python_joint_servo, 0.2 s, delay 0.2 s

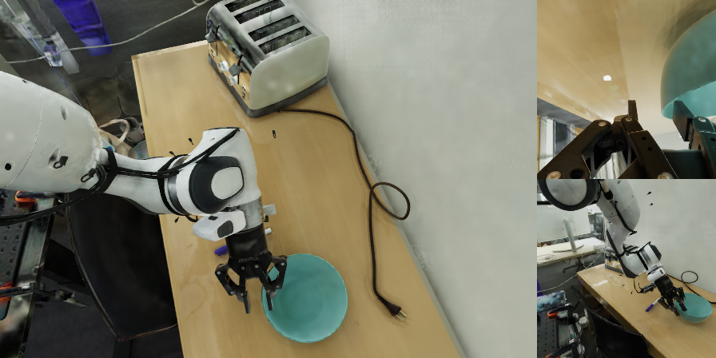R joints -13 50 15 -98 -83 118 149, 659 -164 75, 13 -76 -64, 99 3 16, 40. Camera 667 -263 804, 3 45 -89, 100 -6 0
arm.servo_j([-0.230, 0.880, 0.256, -1.702, -1.448, 2.060, 2.602])
arm.gripper.move(0.040)

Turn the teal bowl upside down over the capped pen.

arm.servo_j([-0.223, 0.911, 0.247, -1.672, -1.472, 2.071, 2.612])
arm.gripper.move(0.000)
